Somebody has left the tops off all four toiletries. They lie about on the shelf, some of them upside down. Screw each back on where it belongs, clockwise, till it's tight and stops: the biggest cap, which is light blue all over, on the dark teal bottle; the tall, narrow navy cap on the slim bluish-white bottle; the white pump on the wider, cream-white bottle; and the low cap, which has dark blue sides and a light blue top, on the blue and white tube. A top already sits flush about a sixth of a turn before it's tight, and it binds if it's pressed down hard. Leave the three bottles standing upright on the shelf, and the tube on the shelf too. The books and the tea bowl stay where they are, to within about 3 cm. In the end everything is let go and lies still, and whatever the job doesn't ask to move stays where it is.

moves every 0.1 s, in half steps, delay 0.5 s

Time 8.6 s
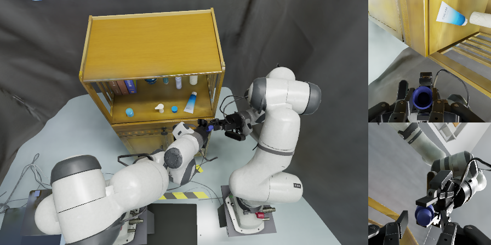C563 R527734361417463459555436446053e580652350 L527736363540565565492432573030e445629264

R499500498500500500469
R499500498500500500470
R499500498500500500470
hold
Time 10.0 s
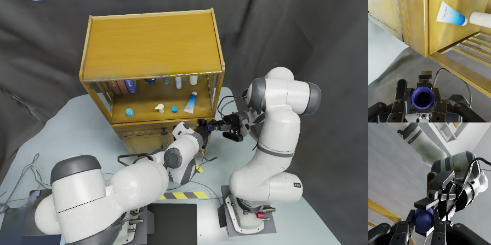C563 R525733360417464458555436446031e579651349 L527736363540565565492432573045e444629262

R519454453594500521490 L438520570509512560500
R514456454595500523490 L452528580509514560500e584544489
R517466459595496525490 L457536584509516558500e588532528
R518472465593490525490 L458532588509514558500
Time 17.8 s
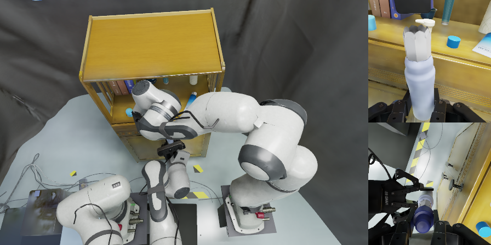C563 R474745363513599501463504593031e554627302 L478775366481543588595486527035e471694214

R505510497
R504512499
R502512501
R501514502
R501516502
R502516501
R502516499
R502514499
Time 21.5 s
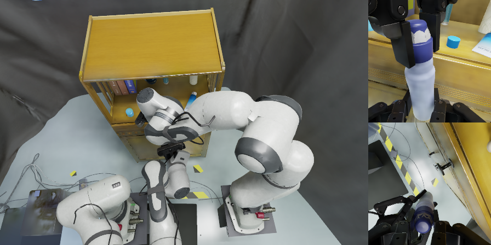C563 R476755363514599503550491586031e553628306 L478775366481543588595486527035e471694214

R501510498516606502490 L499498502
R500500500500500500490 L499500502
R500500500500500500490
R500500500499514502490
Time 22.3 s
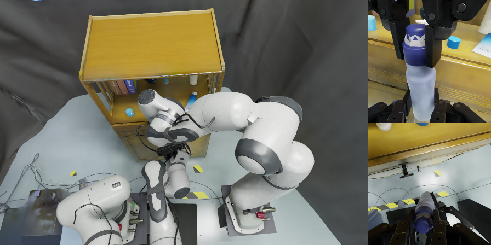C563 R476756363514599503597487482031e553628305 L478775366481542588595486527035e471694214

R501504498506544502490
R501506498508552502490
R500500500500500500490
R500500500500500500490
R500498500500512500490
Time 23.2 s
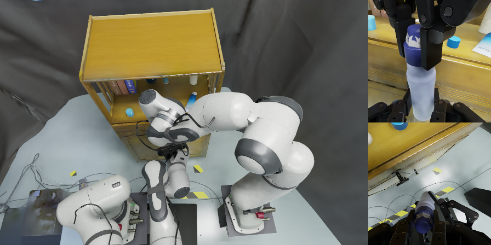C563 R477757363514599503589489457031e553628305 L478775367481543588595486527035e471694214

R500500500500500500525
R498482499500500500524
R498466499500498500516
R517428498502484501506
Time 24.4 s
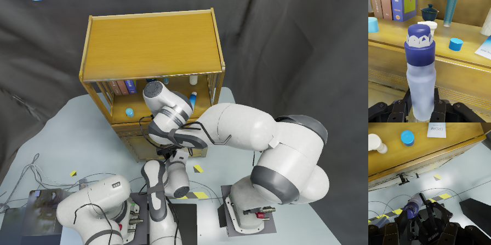C563 R485738364511599510597491476055e562625286 L475774368478542588595487530034e472694215

R587420498512452509500 L476412607510490501490
R573434497509460506500 L475436609506492500490
R559448497507470504500 L457462607502492501490
R532474498504484501500 L438498599495492503490
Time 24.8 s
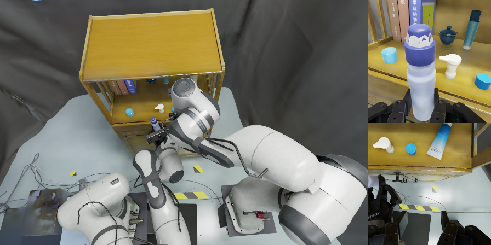C563 R503723365501598521599496514055e578629263 L458761382465536586591492540034e481692225

R516486500501492502500 L434518594489492503490
R505498497 L438546585487494501490
L444562585489498501490
L460574574489502501490
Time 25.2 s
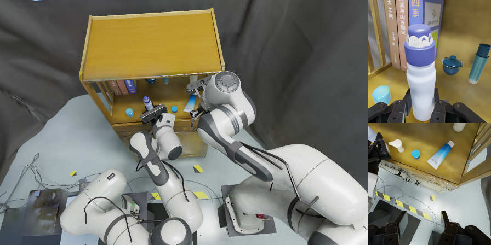C563 R519708365487595527590500544055e594638249 L450745402458531585588491547034e493691245

L472574567492504500490
L491550541
L496530522
L503512505
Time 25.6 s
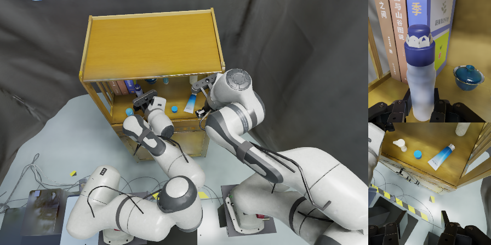C563 R522705365484595527587500549055e597640247 L435752422453537580585496552034e499687276

L501506502499500502490
L499506502498500499521
L499506502498500499521e498496506
L499506502498500499521
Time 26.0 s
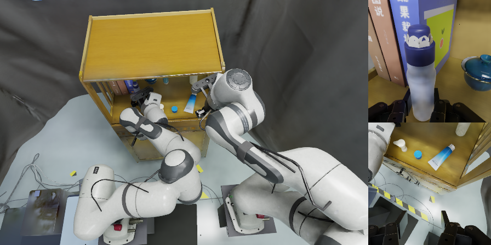C563 R522705365484595527587500549055e598640247 L430763432454540579586498551034e498691293

L501504502500500500516
L502504501500500500507
hold
hold
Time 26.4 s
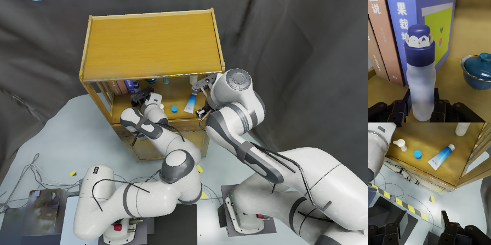C563 R522705365485595527587500549055e598640247 L431763432454540579586498551040e498692293

hold
hold
L512486485
L523472469
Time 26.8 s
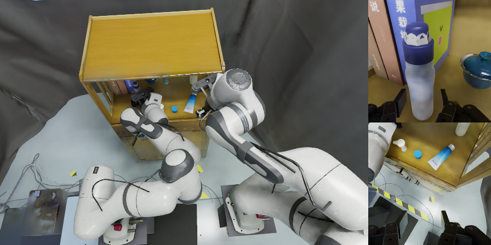C563 R522705365485595527587500549055e598640247 L431764432454540579586498551055e498691293

L557450455500502500500
L585438452
L604460505498504501500
L606488553498506501500
L605512586498512501500
L603518581499516502500
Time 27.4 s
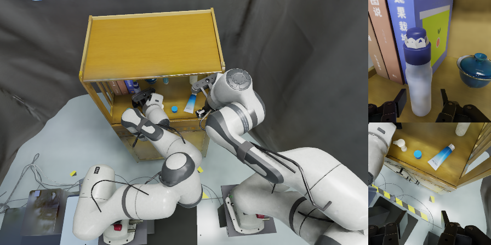C563 R522705365485595527587500549055e598640247 L436759428455540580587498550055e499690287

L596514550498514501500
L581508536499508502500
L537504522
L509500513
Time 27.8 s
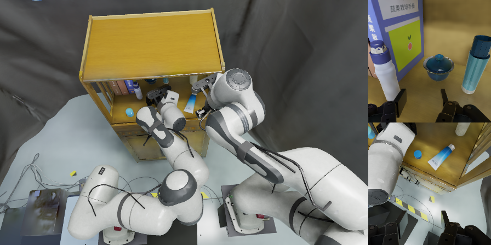C563 R522705365485595527587500549055e598640247 L456754431459540582589498546055e499687276

L492500500
L501498496
hold
hold
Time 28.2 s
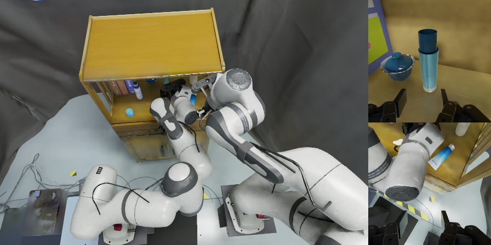C563 R522705365485595527587500549055e598640247 L476757443465541585592499538055e500692283

hold
hold
hold
hold
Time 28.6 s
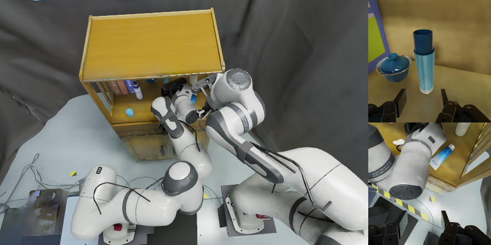C563 R522705365485595527587500549055e598640247 L475757443465540585592499538055e500693284

hold
L493506517
L487512534
L477528564
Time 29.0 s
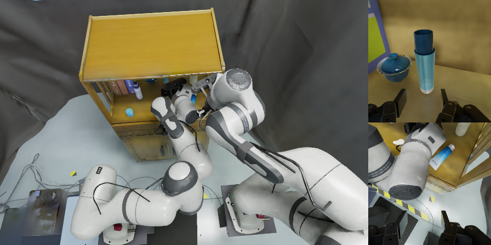C563 R522705365485595527587500549055e598640247 L475757443465540585592499538055e500693285

L472538583
L477534570
L487522548
L500510516500502500460
L500508506499500502460
L498506506499500502460
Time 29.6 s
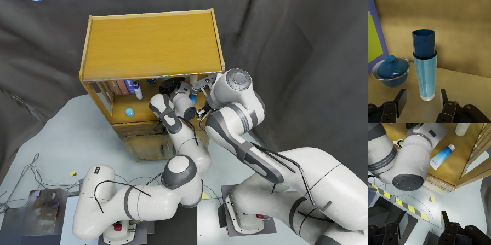C563 R522705365485595527587500549055e598640247 L471760450464541584592500539055e499694291

L500502506500500500460
L501500504500500500465
L499500504500500500466
L499500502500500500466
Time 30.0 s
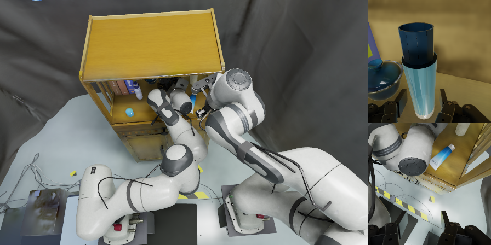C563 R522705365485595527587500549055e598640247 L468763458465541585592500538049e497698301

hold
hold
hold
hold
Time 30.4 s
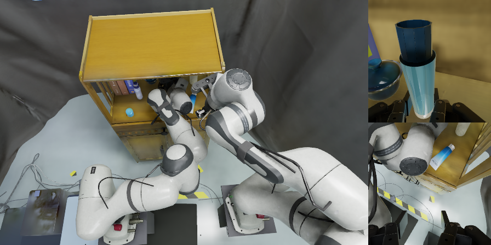C563 R522705365485595527587500549055e598640247 L468764459465541584592500538034e497699301

hold
L503488488506502502490
L504476476510502503490
L504450439520502503490
L505432410524502504490
L501424386520504503490
L495430381511504499490
L486440382500504494490
L482446381492504490490
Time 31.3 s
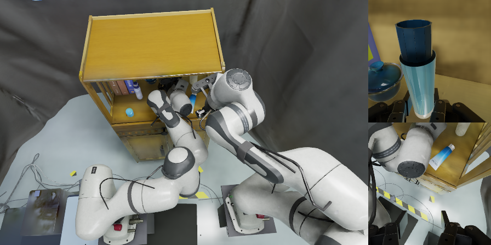C563 R522705365485595527587500549055e598640247 L469760455466535587593499537034e499701293

L486470374489500489490
L487486368491496487490
R484502504502498499509 L489518369495488488490
R467504508502496499509 L492536374497484489490
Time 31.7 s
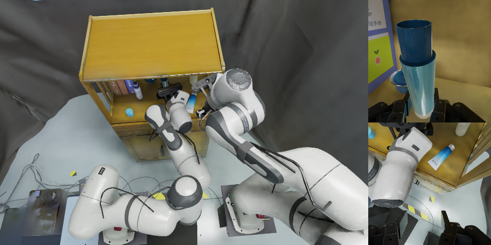C563 R522705365485595527587500549055e598640247 L469747435468526591594496534034e500700273

R425514519505492497506 L502560383496488493490
R396522526507490496500 L513570388495494497490
R371532528510490494500 L518584393494498498490
R371538526512492493500 L521588398496500501490
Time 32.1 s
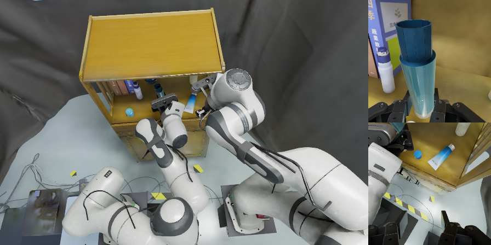C563 R522705365485595527587500550057e596639249 L467743407470536588592488537034e492685248

R373544524512494493500 L521580413497502503490
R376550523512496493500 L517568428497502503490
R380556522510498492500 L514544456
R383558520512500493500 L509528475e482518483
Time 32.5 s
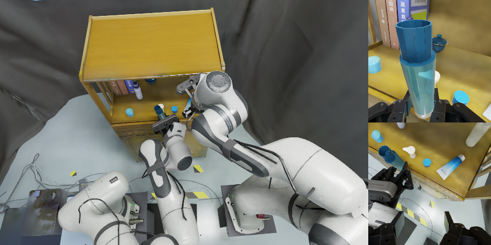C563 R506708368485594530583495555064e591633256 L469756386466540585590487542034e482688228

R389560522512504495500 L500508494e494516492
R392562523511504497500
R399560531508504502500 L496498499
R400560535506506508500 L496496501
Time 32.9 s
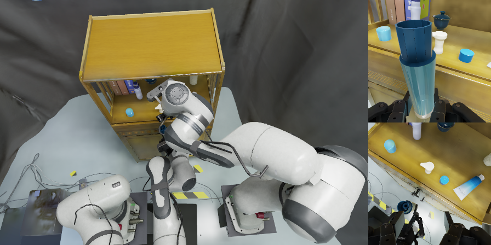C563 R477719372489592538580486558064e572626275 L474773368467543584591490541034e472693215

R401560546507506514500 L496496501
R398564549505506520500
R402562557503508526500
R411558561501508529500
